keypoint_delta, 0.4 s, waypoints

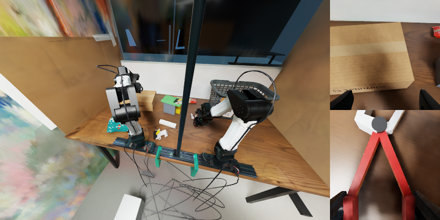R 287 601 555, -6 87 49, 99 0 13, 69. L -217 344 691, 17 58 80, 98 0 -21, 69. Camera 621, 0 63 78, 100 0 0

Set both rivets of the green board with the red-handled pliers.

R500487504502497505493498504 L509503500509501495501502502
